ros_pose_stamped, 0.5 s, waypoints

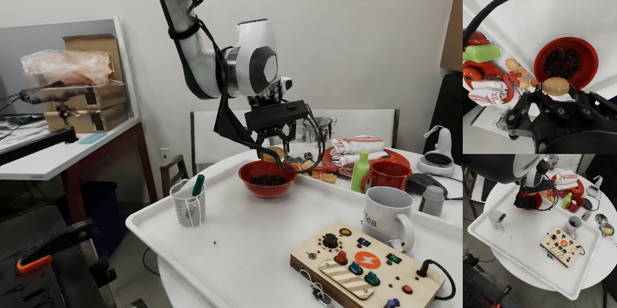R 692 112 102, 23 4 -97, -76 64 -15, 63. Camera 166 -343 403, 59 71 -39, 75 -66 -7
pose: {position: {x: 0.6922, y: 0.1120, z: 0.1017}, orientation: {x: -0.425, y: 0.898, z: -0.028, w: 0.112}}
gripper: {position: 0.0628}

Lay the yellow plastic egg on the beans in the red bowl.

pose: {position: {x: 0.6622, y: 0.1098, z: 0.0653}, orientation: {x: -0.423, y: 0.898, z: -0.029, w: 0.117}}
gripper: {position: 0.0233}
